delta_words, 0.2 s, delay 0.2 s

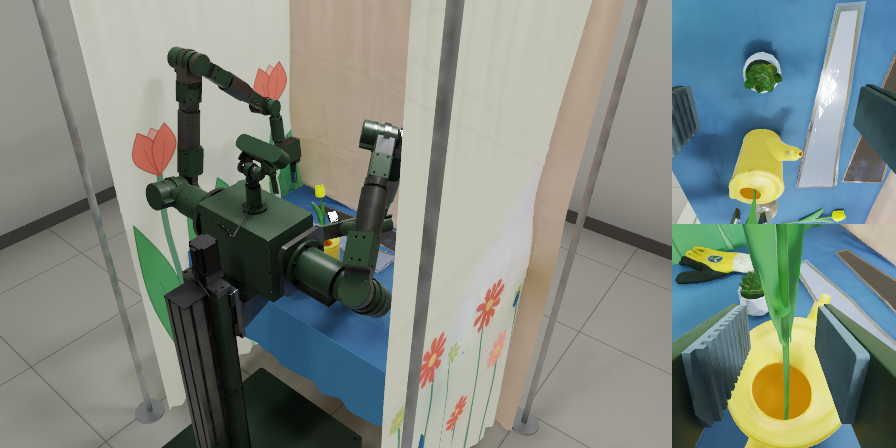R -34 1118 1606, -40 52 75, 90 4 44, 35. L -179 1058 1791, 8 99 -7, 64 0 77, 86. Camera 1289, 0 56 83, 100 0 0

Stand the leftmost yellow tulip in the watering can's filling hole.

R right 7 up 9 near 12 open 17 L tipaway 0 close 1
